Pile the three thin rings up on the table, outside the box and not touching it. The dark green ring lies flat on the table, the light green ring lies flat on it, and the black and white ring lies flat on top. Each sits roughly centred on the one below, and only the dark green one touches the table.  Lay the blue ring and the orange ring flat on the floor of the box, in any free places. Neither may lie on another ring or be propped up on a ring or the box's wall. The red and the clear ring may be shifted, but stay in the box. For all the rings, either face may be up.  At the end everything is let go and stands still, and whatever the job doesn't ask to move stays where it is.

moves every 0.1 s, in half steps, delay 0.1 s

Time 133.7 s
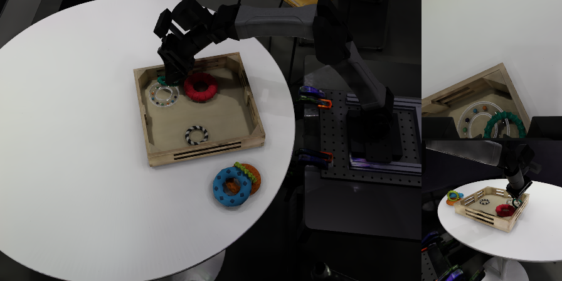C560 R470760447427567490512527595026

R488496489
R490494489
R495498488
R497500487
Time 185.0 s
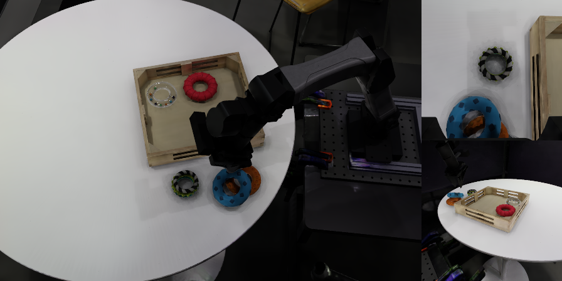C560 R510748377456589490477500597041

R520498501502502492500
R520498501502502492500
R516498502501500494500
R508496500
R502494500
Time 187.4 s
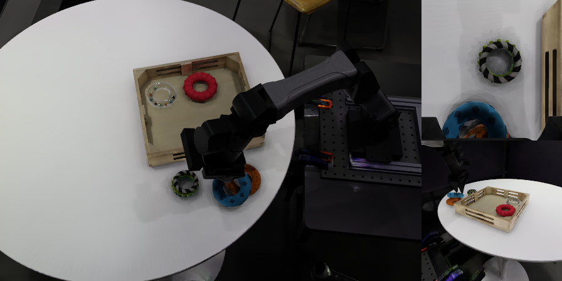C560 R508757375465593493477498597041

R505542515505502489500
R505542515505502489500
R505538514504502491500
R504530509504502493500
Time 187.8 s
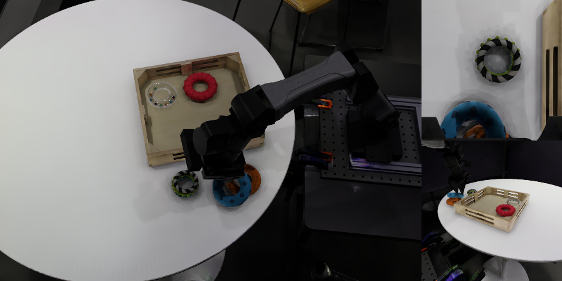C560 R509761377468595495478498598041

R500512502
R496498499
R494494499
R497494497
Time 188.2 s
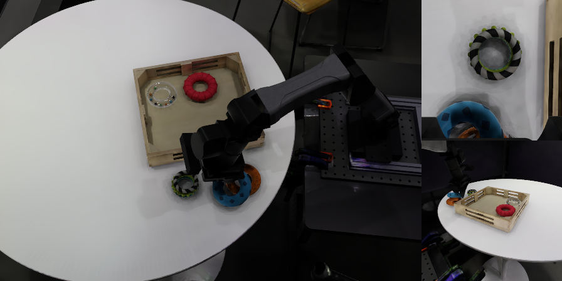C560 R509763378470595496478497598041

R496494499
R496494499
R496494499
R496494499
R496494499
R497494497
R496494499
R496494499500500502470
R496494499500500502470
R496494499500500502481
R496494499500500502485
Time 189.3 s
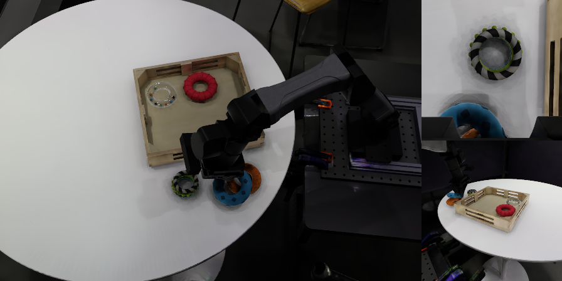C560 R509763377471595496478498598026

R496494499500500502485
R496494499500500502485
R496496499
hold
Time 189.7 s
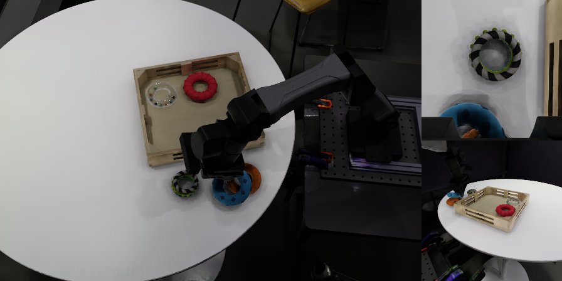C560 R509762377470595495478498598026

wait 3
R502498500
R502496500500500502490
R502486500499500504490
R502478500499500506490
R495460497495500513490
R490440491492500519490
R462400485479500538490
R437360479468500556490
R406340515461508569490
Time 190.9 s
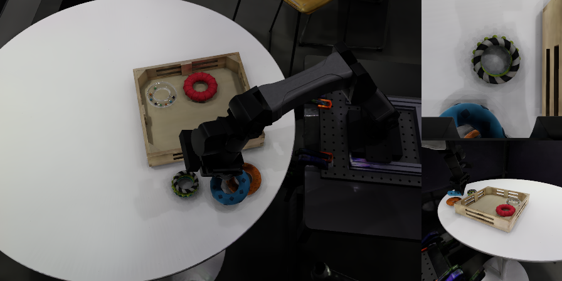C560 R505756376461592491479500598026

R391340552458516572490
R388384601464524564490
R394430629471528553490
R416482638479526536490
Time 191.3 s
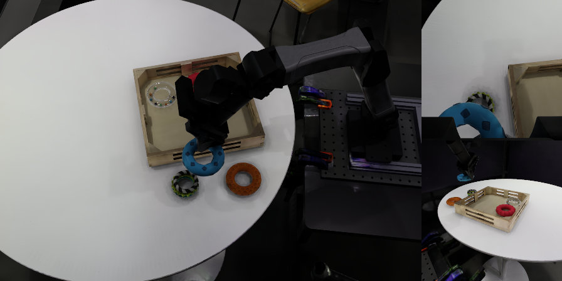C560 R488737391432572485491512599026

R432512638483524527490
R465554623489522510490
R486586610493520496490
R498606561495510486490
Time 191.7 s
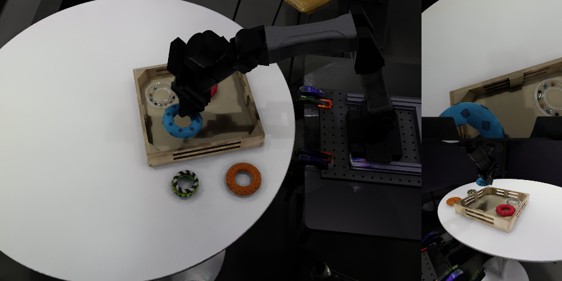C560 R481744414427568493506516599026

R499622522495502478490
R499620496495498478490
R506612483495496478490
R508578485495496485490
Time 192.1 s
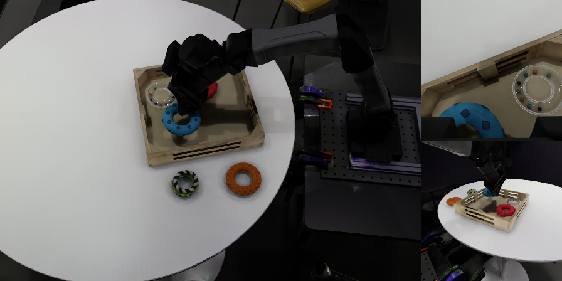C560 R480761421434575496513516598026

R506550485496496491490
R506532485497496495490
R505524487497496497490
R505524487
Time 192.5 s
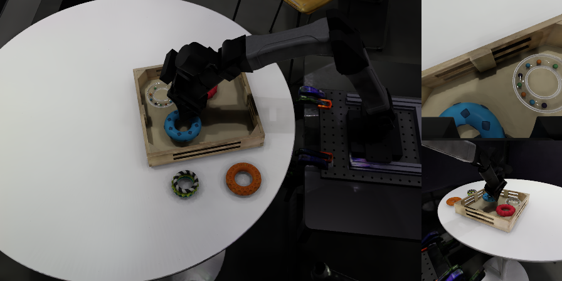C560 R480764421436577496513516598026

R505524487
R506524485
R505524487
R507522487
R505518489
R502510492
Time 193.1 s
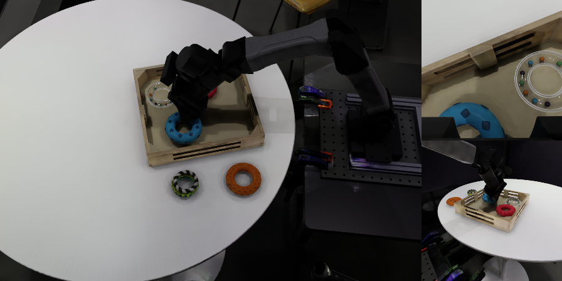C560 R481766420437577494512517598026

R499506494
hold
hold
hold
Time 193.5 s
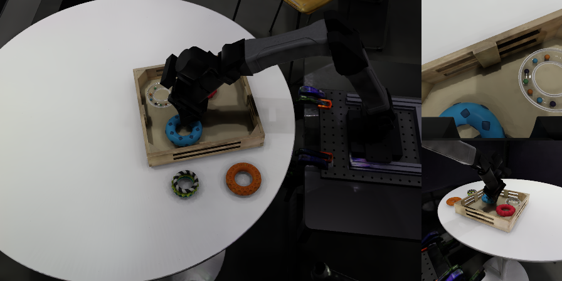C560 R481767420437577494511517598026

hold
R502500500500502500518
R502500500500502500518
R500500500500500500516
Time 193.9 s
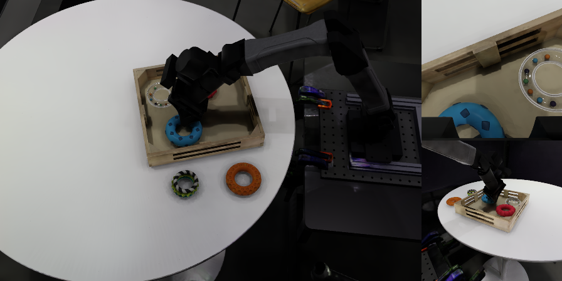C560 R481767419437577493511518598044

hold
R501500506
R501500506
R502490509
R504482509501502502500
R510454517503504507500
R519426525505506514500
R541396518508504516500
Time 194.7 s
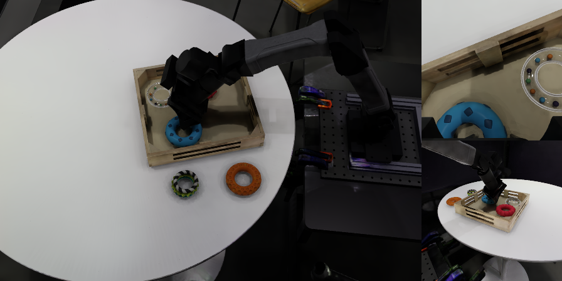C560 R482767419437577493511518598044

R560370508512502519500
R570366463514492520500
R584386421517482516500
R599406392518472512500
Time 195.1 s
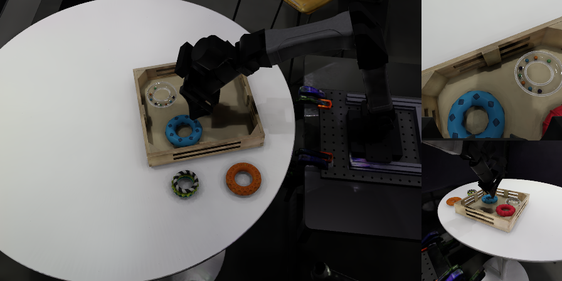C560 R490751416430571495508515599044

R611418386516468510500
R619440405517470506500
R622458418516470502500
R613506438518474492500
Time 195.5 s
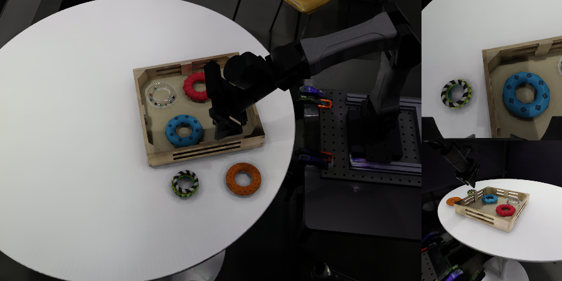C560 R506742394428568484488510599044

R602548450521476482500
R582568474520482476500
R568564489520488478500
R545536502514492485500
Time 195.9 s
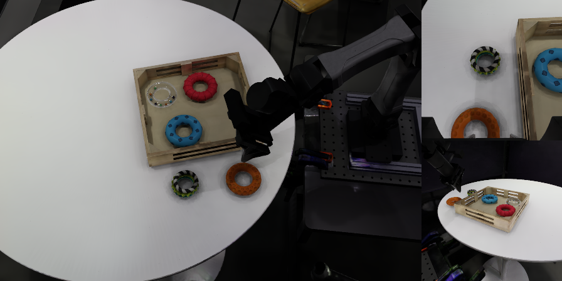C560 R519751385437575480477506597044

R531524507512496491500
R522512509510496492500
R518508510510498494500
R516504510509498496500
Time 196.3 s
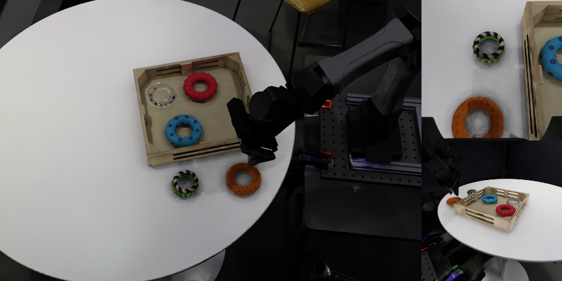C560 R521754384439577481476505597044

R516504510509498496500
R516504510508498494500
R516504512508498494500
R514504510507498496500
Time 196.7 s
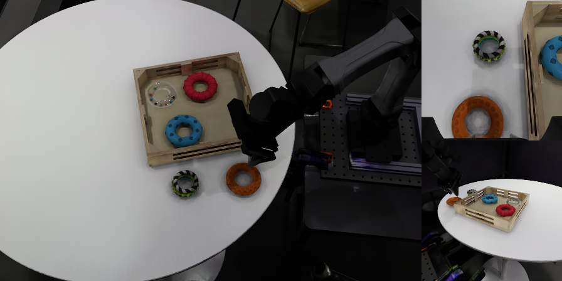C560 R521754384440578482475504597044

R510500509
R505498503
R504496501
R500494500
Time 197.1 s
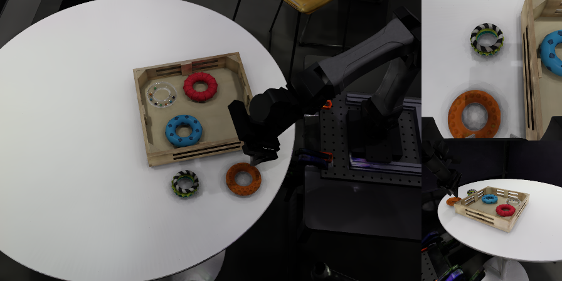C560 R523755386442580484475501597044

R500494500
R498494500
R498494500
R498494500
R498494500
R498494500
R498494500
R492500498
R484504498498502500500
R468520497501502496500
R450534494502504492500
R448552492503504488500
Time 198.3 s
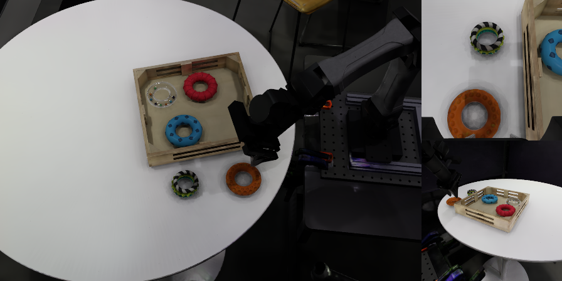C560 R522757385443581484475501597044

R456560496505504487500
R471552501503504486500
R477542501502502490500
R477526501501502494500
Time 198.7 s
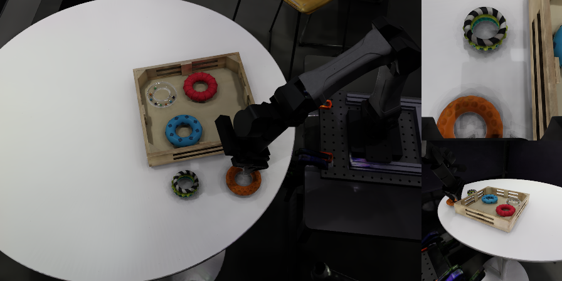C560 R519766385450585487475500597044

R481518502
R481512502
R479510501
R479510501
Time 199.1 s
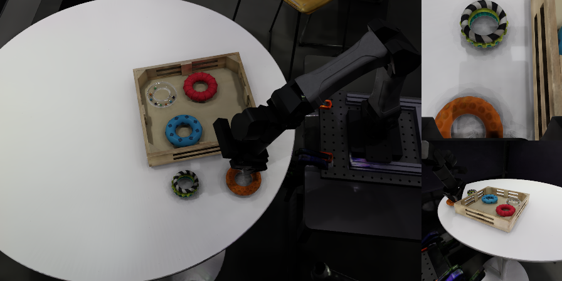C560 R519767385450586488475499597044

R480510499
R484508500
R490502500
R492496498
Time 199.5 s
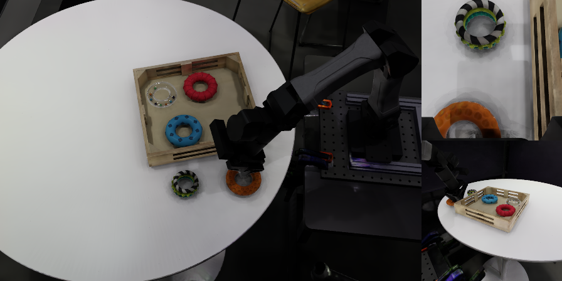C560 R518769385451587489476499597044

R495496497
R497498497
hold
hold
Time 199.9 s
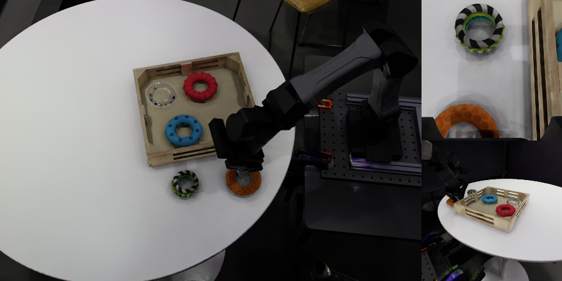C560 R517768385451586489476499597044

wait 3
R498500500500500500465
R499500498500500500465
R500500498500500500480
R500500500500500500488
